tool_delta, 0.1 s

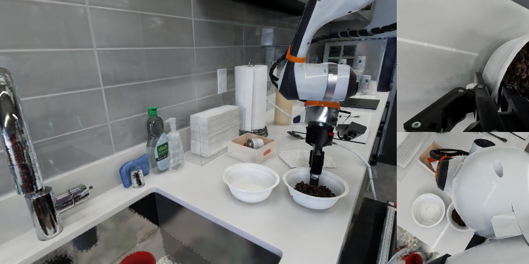R 314 366 568, -19 90 -40, -38 -44 -81, 13. Camera 385, -1 32 95, 100 5 0

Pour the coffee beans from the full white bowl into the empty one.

R499502498500500500501
